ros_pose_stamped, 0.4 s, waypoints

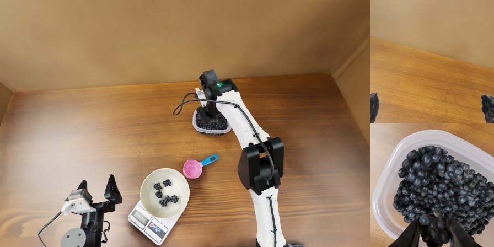R 492 -120 100, 17 5 -98, 36 -93 2, 20. L 246 259 195, 100 3 -8, 5 -97 25, 88. Camera 71 -4 865, 47 -2 -88, -7 -100 -1
right_pose: {position: {x: 0.4918, y: -0.1198, z: 0.1000}, orientation: {x: -0.979, y: -0.183, z: -0.086, w: 0.007}}
right_gripper: {position: 0.0204}
left_pose: {position: {x: 0.2455, y: 0.2585, z: 0.1946}, orientation: {x: 0.728, y: 0.104, z: 0.673, w: 0.074}}
left_gripper: {position: 0.0884}

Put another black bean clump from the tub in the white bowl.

right_pose: {position: {x: 0.4862, y: -0.1061, z: 0.1247}, orientation: {x: -0.994, y: 0.006, z: -0.100, w: 0.031}}
right_gripper: {position: 0.0188}
left_pose: {position: {x: 0.2455, y: 0.2583, z: 0.1949}, orientation: {x: 0.728, y: 0.103, z: 0.674, w: 0.075}}
